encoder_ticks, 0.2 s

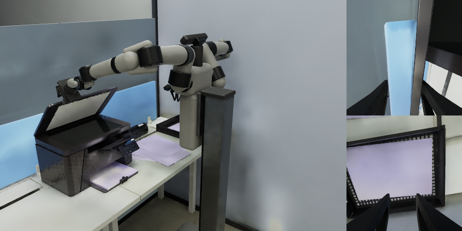R joints -58 84 -67 -107 8 19 -60, 420 -368 245, 2 9 -100, 98 -17 1, 31. L joints -99 94 -99 -96 5 -7 -23, 449 462 441, 75 2 -66, -66 -3 -75, 39. Torso joints 704. Base. Camera -736 1186 836, 57 -75 -34, -80 -61 0
1391,2999,1287,827,2134,2268,1365,31,919,3120,922,954,2105,1963,1781,39,704,0,0,2048

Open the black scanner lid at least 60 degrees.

1391,2999,1287,827,2134,2268,1365,32,927,3061,974,1012,2134,1963,1730,40,704,0,0,2048
